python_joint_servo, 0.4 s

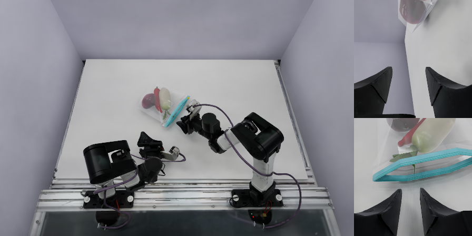R joints 38 111 36 61 -10 4, 345 6 55, 64 73 -24, 73 -68 -10, 29. L joints -67 101 9 75 -65 63, 243 159 84, 99 -2 -13, -13 -19 -97, 54. Camera -170 29 967, 50 -1 -86, -1 -100 0
right.servo_j([0.662, 1.934, 0.629, 1.071, -0.177, 0.066])
right.gripper.move(0.029)
left.servo_j([-1.171, 1.766, 0.150, 1.309, -1.129, 1.108])
left.gripper.move(0.054)

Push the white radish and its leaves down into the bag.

right.servo_j([0.701, 2.088, 0.816, 1.055, -0.084, -0.009])
right.gripper.move(0.030)
